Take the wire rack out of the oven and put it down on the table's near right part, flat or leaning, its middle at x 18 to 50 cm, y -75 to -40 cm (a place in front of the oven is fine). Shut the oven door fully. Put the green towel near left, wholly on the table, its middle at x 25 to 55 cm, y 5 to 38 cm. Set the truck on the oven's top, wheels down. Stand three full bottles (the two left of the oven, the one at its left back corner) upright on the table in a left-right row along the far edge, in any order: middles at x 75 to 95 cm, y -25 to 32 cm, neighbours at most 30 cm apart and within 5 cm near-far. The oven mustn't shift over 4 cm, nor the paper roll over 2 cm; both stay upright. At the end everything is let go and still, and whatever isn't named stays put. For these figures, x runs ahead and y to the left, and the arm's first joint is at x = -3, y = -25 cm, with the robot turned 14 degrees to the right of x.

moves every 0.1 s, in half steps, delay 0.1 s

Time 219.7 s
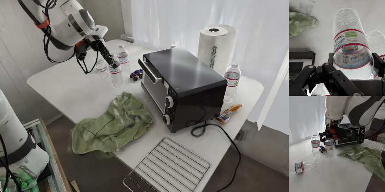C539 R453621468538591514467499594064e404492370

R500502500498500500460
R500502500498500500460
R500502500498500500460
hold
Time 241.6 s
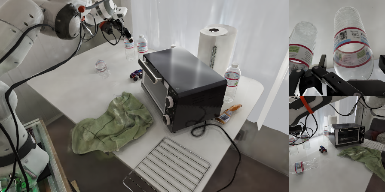C539 R468621544535591520451500587087e416544416

hold
hold
R492474492
R481448487
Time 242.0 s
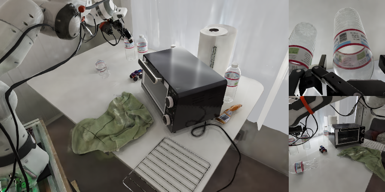C539 R468621543535592520451500587087e416543415

R467408478
R454378466
R475390445500516504500
R500414426500532506500
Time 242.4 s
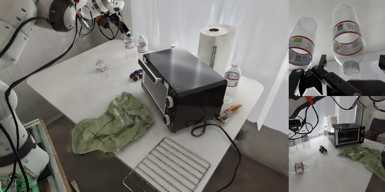C539 R465609543536591522451498587087e415535413

R511454429498530506500
R534484428498534506500
R550504427498540506500
R541510442498534506500
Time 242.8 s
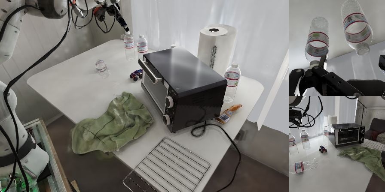C539 R468600534538591518466496594087e414525407

R545506442500536506500
R547502440500540508500
R536498450500534508500
R541496446500536508500
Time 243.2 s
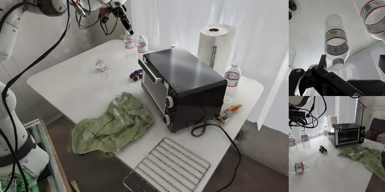C539 R477601526539592512485494599087e416523405

R547496444502540508500
R536498452500532506500
R540498450502536506500
R543500446502540508500
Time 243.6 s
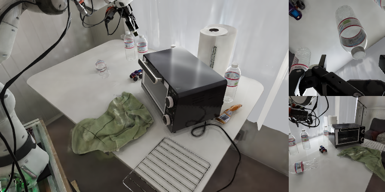C539 R487601518538592506505491599087e418521403

R532500454500532506500
R540498450500536508500
R543498446502540508500
R534498458502532508500
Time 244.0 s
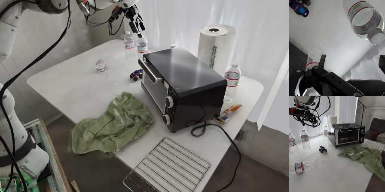C539 R494601511537593501522489597087e420521402

R540498456502534508500
R546498452502540508500
R534498462502532506500
R540498462502536508500
